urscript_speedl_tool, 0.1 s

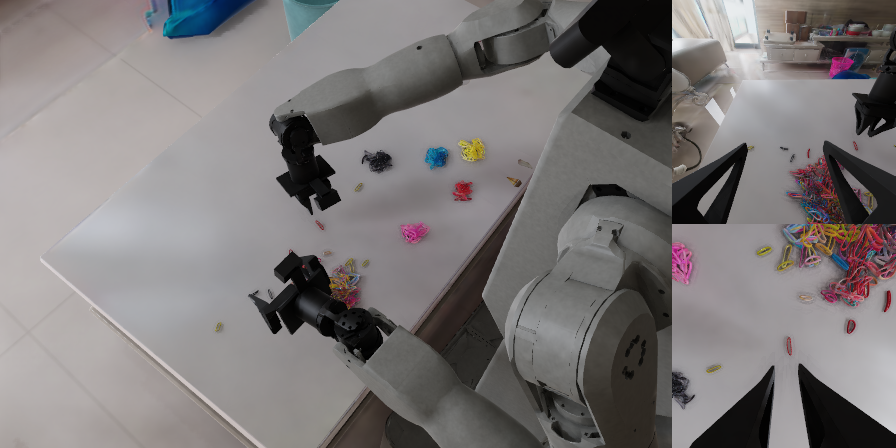R -43 1159 752, 20 96 -20, -85 7 -52, 26. L -111 1050 525, -69 36 62, 66 -2 75, 89. Camera 1209, 0 85 52, 100 0 0

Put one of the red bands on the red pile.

speedl(in_tool([0.003, -0.005, 0.019, 0.00, 0.00, 0.00]), a=5) # right
rq_move(178) # right
speedl(in_tool([0.000, 0.000, 0.000, 0.00, 0.00, 0.00]), a=5) # left
rq_move(2) # left
